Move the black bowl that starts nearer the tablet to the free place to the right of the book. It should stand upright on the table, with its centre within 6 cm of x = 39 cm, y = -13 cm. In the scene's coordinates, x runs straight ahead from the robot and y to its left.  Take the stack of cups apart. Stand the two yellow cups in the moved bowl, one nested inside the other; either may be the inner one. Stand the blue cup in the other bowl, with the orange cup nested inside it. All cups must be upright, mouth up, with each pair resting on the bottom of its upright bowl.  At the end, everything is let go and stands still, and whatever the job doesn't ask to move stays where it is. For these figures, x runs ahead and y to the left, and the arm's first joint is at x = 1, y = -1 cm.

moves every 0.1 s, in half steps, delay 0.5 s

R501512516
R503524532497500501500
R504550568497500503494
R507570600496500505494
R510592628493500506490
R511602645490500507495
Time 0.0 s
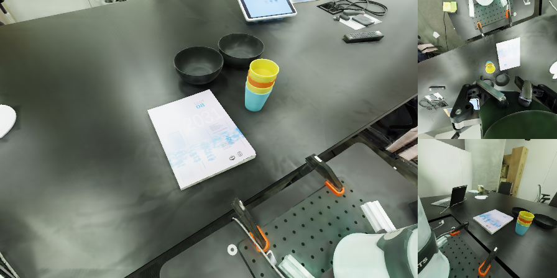C555 R548511339491599514402494480089e588448216

R508604657490500508491
R505604663490500508495
R504604666490498508491
R501604667490498507495
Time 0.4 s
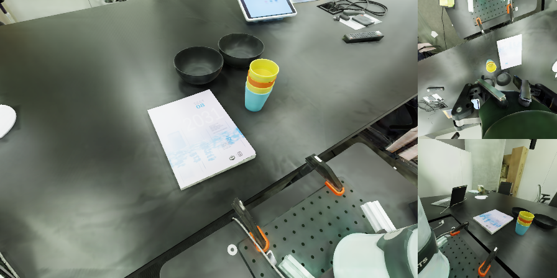C555 R549517347490599513402493481083e586445223

R502604670492498507491
R501604672492498507495
R503604673492498507491
R505604673493498506495
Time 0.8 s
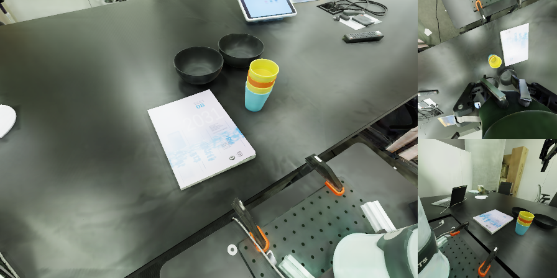C555 R552533366487599509402488483072e580440246

R508606675493498506490
R511608674492498507494
R509614664490498508488
R506620656488498512492
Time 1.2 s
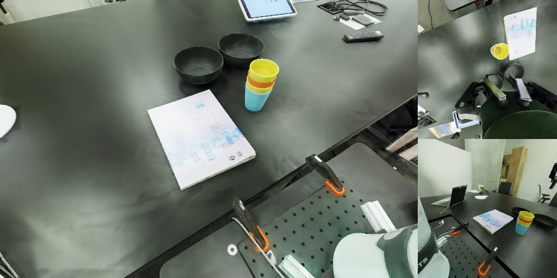C555 R553549387483598504403483484063e572443273

R501628639491498511494
R499632623494496508500
R495622592498496505500
R491608568498496505500
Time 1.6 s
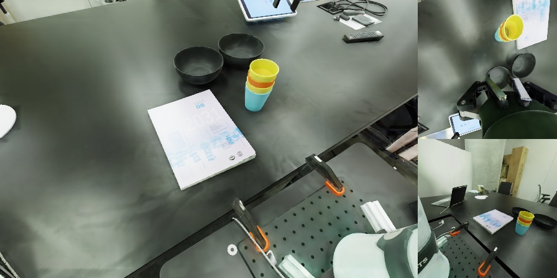C555 R554565409481598501403481486052e566455297

R488576545499496506500
R490548533502498505500
R493520525502498505500
R495500520504498506500
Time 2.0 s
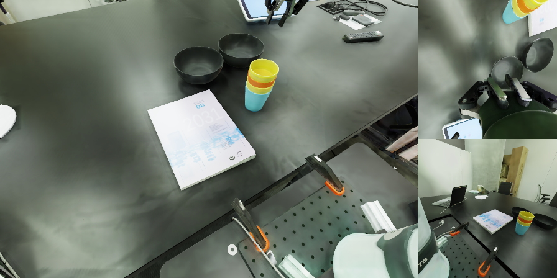C555 R556585426478598497403478488045e565474317

R494492517504498506500
R496492514504498506500
R495494511502498505500
R495494511
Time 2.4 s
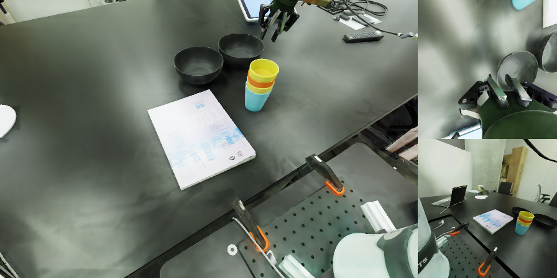C555 R555599431478597495403478488045e565486324

R496496509
R498498505
hold
hold
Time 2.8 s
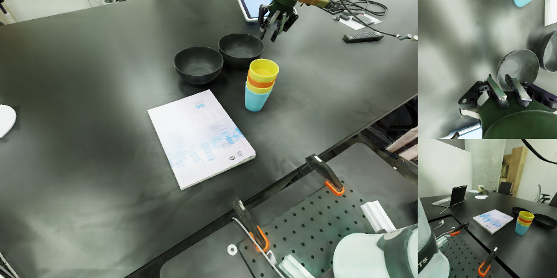C555 R555599432478597496403478487045e565487325

hold
hold
hold
hold
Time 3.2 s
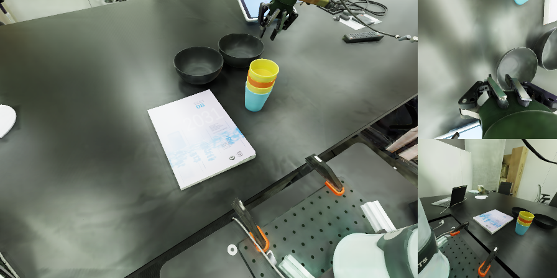C555 R555598433476597497404476486045e566488325

hold
hold
R499508502
R498516505
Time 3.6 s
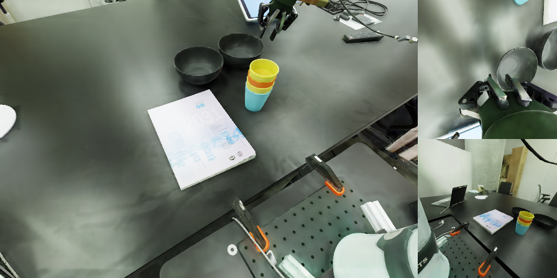C555 R555599433476597496404476486045e566488325

R493534506
R488548508
R486552507502502501493
R487552509503502499493
R492542512504502500489
R493532515505502498495
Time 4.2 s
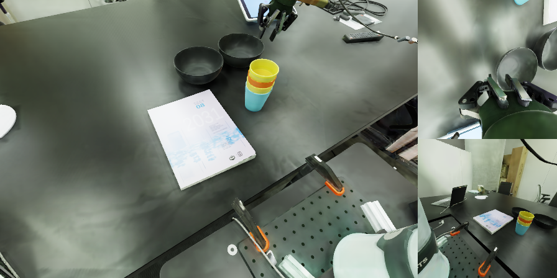C555 R554599433476597496404475486045e566489326

R495518515505502498491
R498510514505502498495
R500504515505502498495
R500502513505502498500
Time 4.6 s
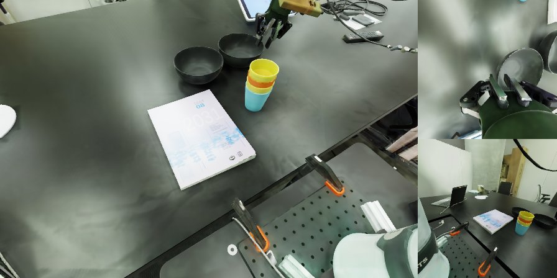C555 R553606432475597494404475486037e566493327

R500504511
R500504509
R500504509
R500504504
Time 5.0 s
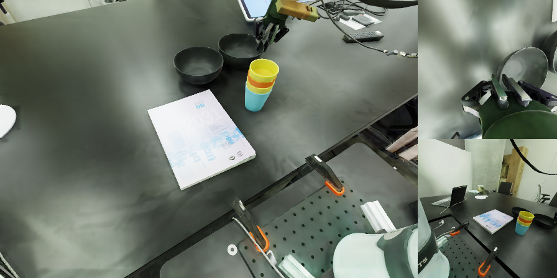C555 R552609432475597494404475486027e565495328

hold
hold
R499500497500502500473
R499500497500502500473
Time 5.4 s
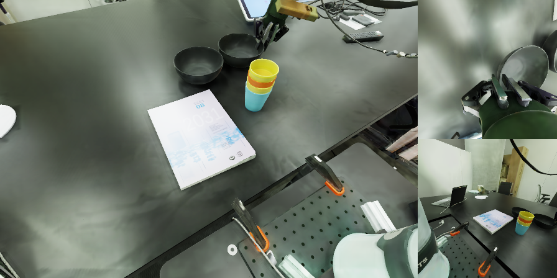C555 R552609433476597495404475486027e565495328

R499500497500502500476
R500500496500502500486
R500500496
R500498496
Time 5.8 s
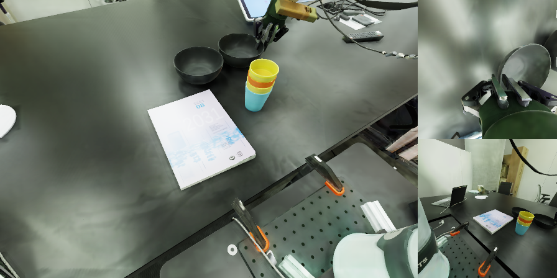C555 R552610434476597496404476486026e565495328

R500498496
R500498496
R500498496
R500498496
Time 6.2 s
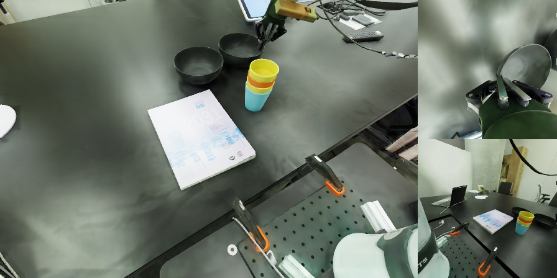C555 R552610434476597497404476486003e565495328

R500498496
R507482490
R512466483
R530456472
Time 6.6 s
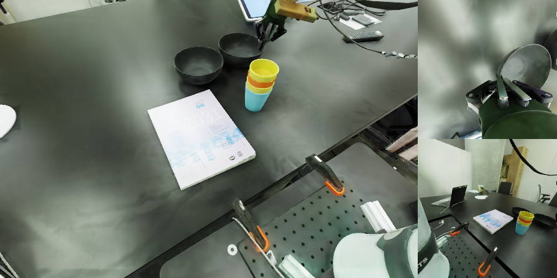C555 R552610434476597497404476487003e565495328

R550448463
R583448443
R609450424
R632454404499494502497
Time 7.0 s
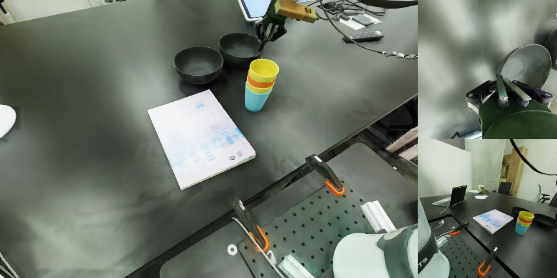C555 R552610434476597497404476487003e565494327

R639454392501492503497
R634454379501492503497
R625454370503492503497
R609458361503496503497
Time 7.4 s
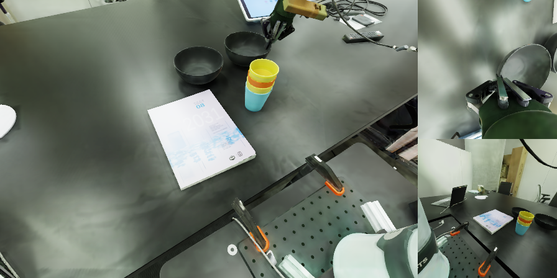C555 R559606429477597497403477489003e567487325

R599460354503502503497
R588464349505506504497
R581466346505506504497
R572468342505508502497
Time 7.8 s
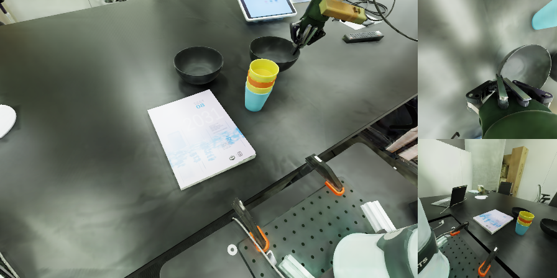C555 R581603415477597496403477490003e574475318

R566470341505508502497
R546470341507510503497
R529472340507512503497
R489472359507510503497
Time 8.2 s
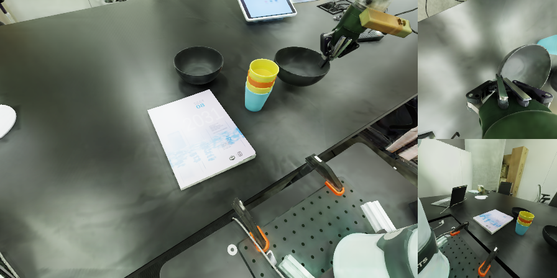C555 R597601393477597496403477494003e579463308

R456472379507508503497
R414476413510506502497
R388478438510506502497
R385488463509504500497
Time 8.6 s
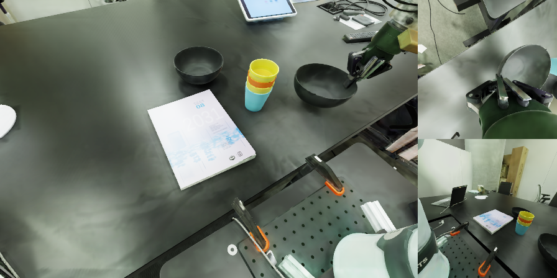C555 R608601368477597496403477501003e583454297

R396496477507504499497
R432502495507504499497
R461506509506502501497
R486500522506502501497
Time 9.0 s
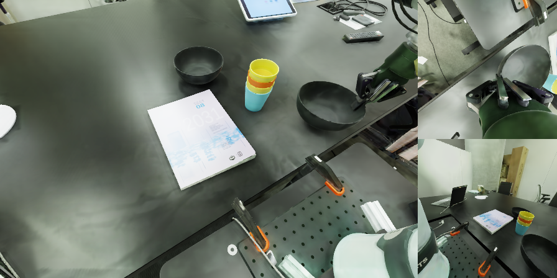C555 R601601347476597498403476507003e582447285

R499494530506500501497
R504490535506498501497
R504490535505496502497
R502490534505496502497
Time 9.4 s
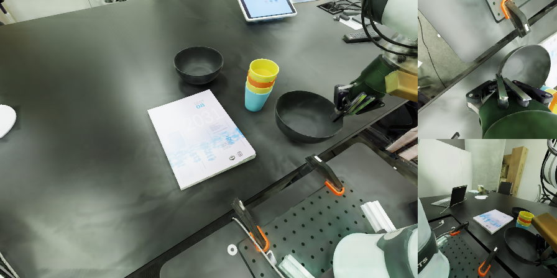C555 R586604339476597499403477509003e578444280

R502490534505496502497
R503492532505496502497
R502494525
R500498513
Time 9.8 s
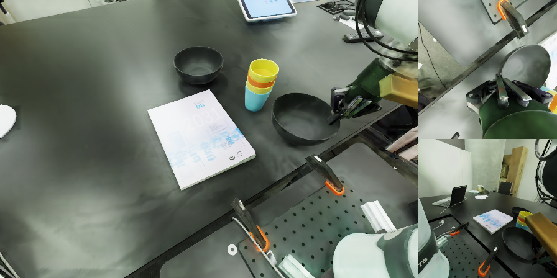C555 R585604338477597500403477511003e577444280

R498502504
R498504499
R499504497
R499502497
hold
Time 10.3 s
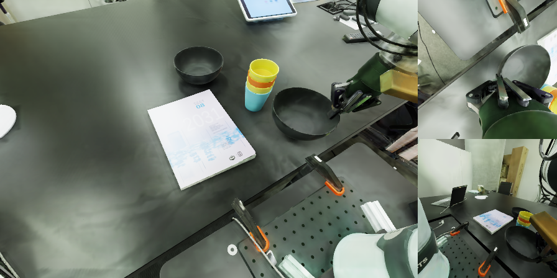C555 R585603342477597503403476509003e577444280

hold
hold
hold
hold
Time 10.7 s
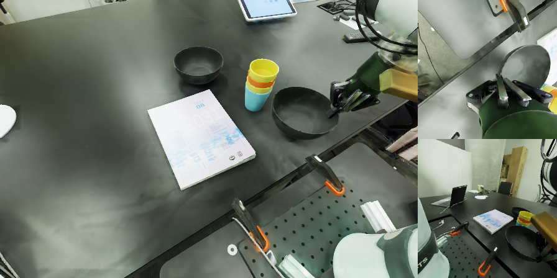C555 R585603343476597502403476508003e577445281

hold
R499508508
R497516516
R497528516
R500536513
R504538511
R507534508
R510526507
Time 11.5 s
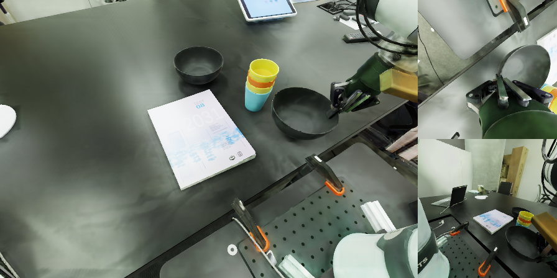C555 R585603343475597502403475508003e578445281

R509520504
R509512504
R509508504502502495497
R509506504502502495535
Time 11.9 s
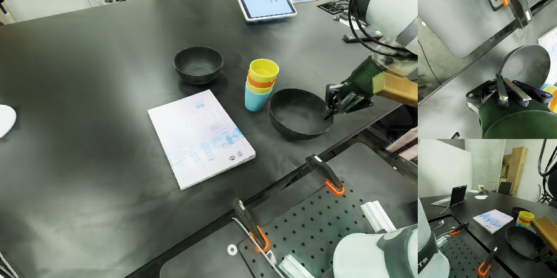C555 R584607344474596502404474508003e577447285

R510506502502500495535
R508506501501500494534
R505504498500500496529
R503504497499500497520
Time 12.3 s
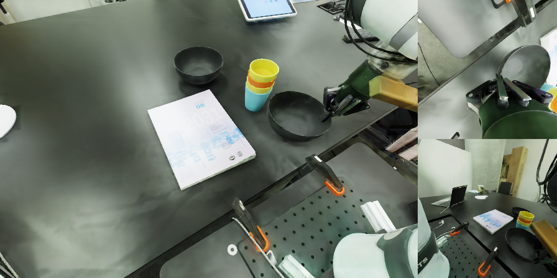C555 R584609344473596501404473508003e577448288

R502504496499500497510
hold
hold
hold
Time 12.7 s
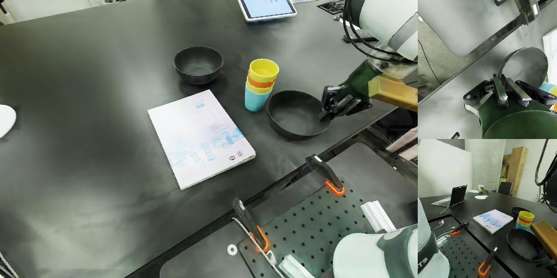C555 R585609345475597502404475508023e577448289

hold
hold
hold
hold
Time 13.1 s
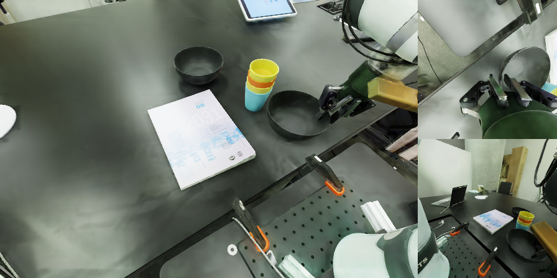C555 R585610345476597502403476508038e577449289

R501480492
R508460488
R512418488
R512380492
R485346500503492499516
R457326507504480495516
R424324514505472489528
R404332518503468484518
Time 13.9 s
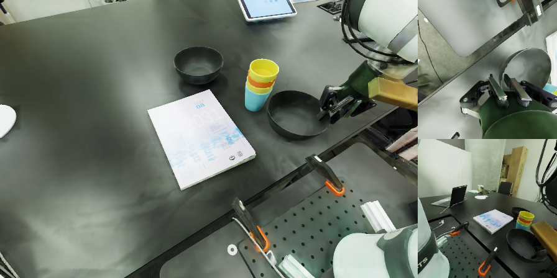C555 R586609345478598501403478507038e577448287

R380366527501470483523
R368396539501474483516
R360436551498478486513
R358466561495480487506
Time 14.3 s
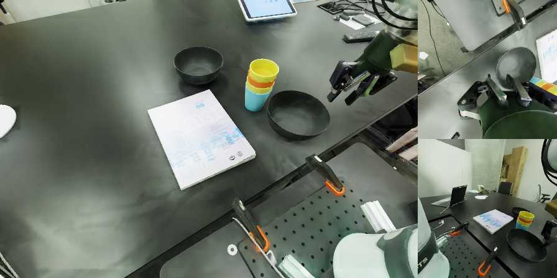C555 R586591348483598500402483500052e578442271

R368498563493482486511
R375524566493484486506
R406552556492490490505
R435570547492496494500
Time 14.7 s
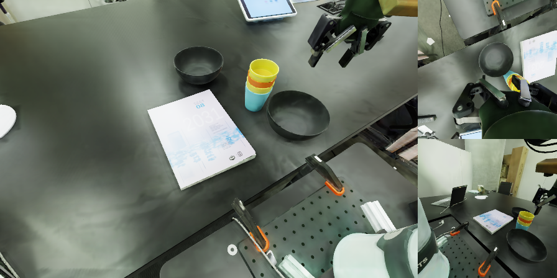C555 R567572354492600502402492483078e576439256

R468568536493500497500
R489558528
R500534520
R503514517
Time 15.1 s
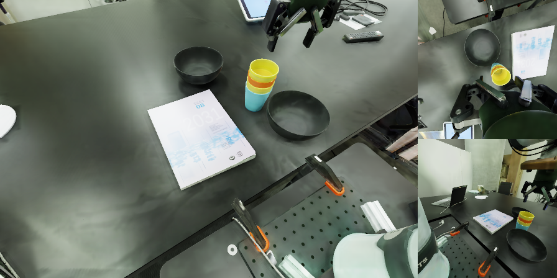C555 R546569362498600503404499472089e571440263

R505502513
R506496511
R507496510
R506498507
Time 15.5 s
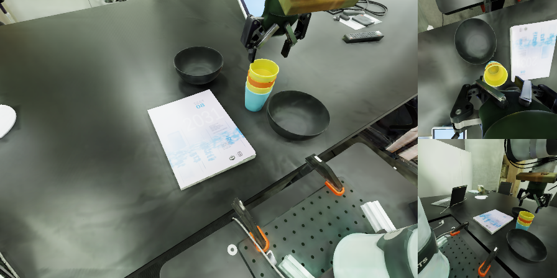C555 R539579365499600501404500471089e568443274

R506498505
R507500503
R506502501
R507502499
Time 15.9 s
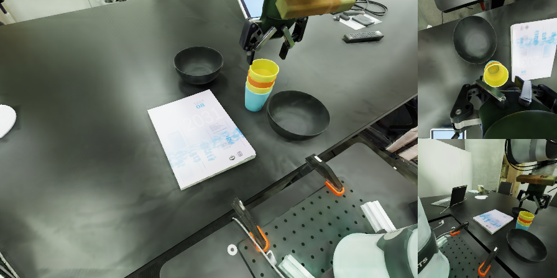C555 R539580366499600500404500471089e567443276

R505500498
hold
hold
hold
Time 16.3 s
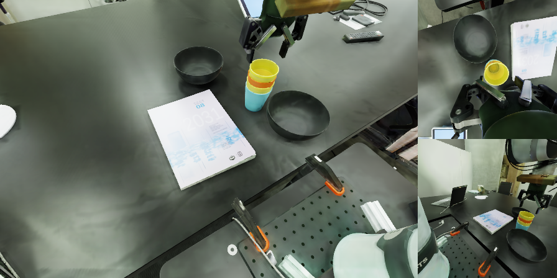C555 R539580367500600501404500471089e567443277

hold
hold
R497520501
R498540504
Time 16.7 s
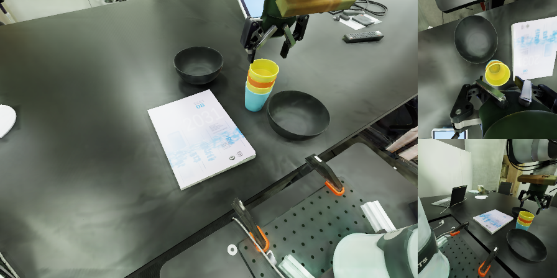C555 R540580367500600500404500472089e567444277

R498552505
R495558511
R494548513
R497534512
R497520512
R497508512
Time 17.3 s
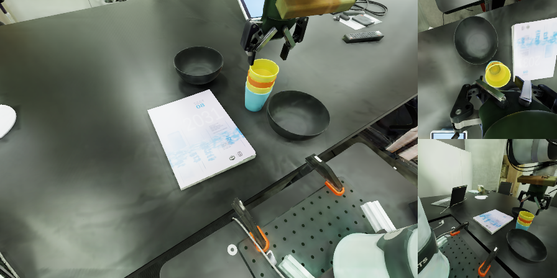C555 R540582367501600498404500471089e567444279

R497504512505500502500
R497502512505500502500
R498502510505500502460
R498504505504500502460
